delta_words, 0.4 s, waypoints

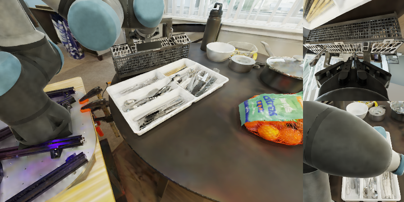R -43 187 617, -13 50 86, -98 6 -18, 7. Camera 382, -2 70 71, 100 3 0

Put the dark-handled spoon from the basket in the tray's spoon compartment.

R right 27 up 114 near 13 tipnear 5 cw 2 tipleft 1 close 7
